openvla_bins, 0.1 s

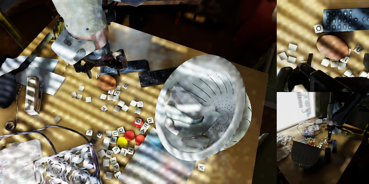R -108 -54 573, 2 45 89, 100 -9 2, 88. Camera 554, -1 -45 -89

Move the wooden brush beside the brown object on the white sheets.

128 128 128 128 128 128 254
